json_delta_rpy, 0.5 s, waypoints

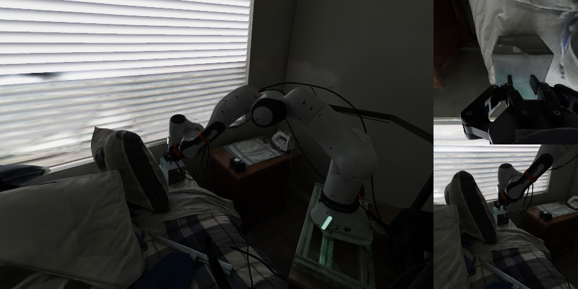R 823 38 165, 37 -19 -91, 45 89 0, 38. Camera 98 761 816, 45 -75 -48, -86 -51 0

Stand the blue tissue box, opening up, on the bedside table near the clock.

{"arm": {"position": {"x": 2.3, "y": 0.8, "z": -17.5}, "rotation": {"roll": 0.4, "pitch": -0.7, "yaw": 0.2}}}
